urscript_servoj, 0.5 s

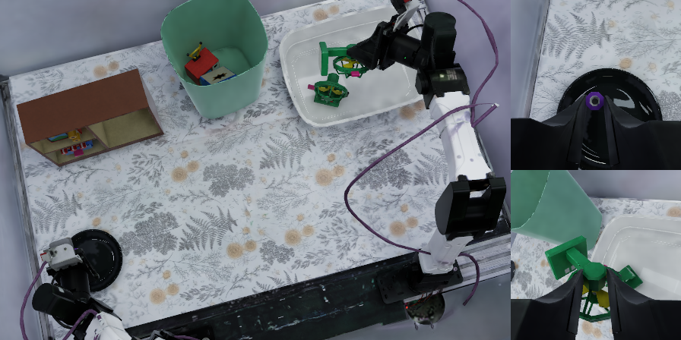R joints -10 108 96 -17 -44 12, 517 -273 264, 74 57 -36, 37 -79 -50, 28. L joints 45 75 22 17 36 25, 278 464 71, 88 6 -46, 5 -100 -4, 19. Camera 57 88 1387, 22 -6 -97, -27 -96 0
servoj([-0.1782, 1.8860, 1.6696, -0.2977, -0.7746, 0.2024]) # right
rq_move(177) # right
servoj([0.7926, 1.3070, 0.3884, 0.2965, 0.6317, 0.4346]) # left
rq_move(201) # left

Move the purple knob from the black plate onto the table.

servoj([-0.1902, 1.8542, 1.5460, 0.2444, -1.0313, 0.6256]) # right
rq_move(255) # right
servoj([0.7822, 1.2697, 0.4293, 0.1820, 0.6190, 0.4194]) # left
rq_move(255) # left
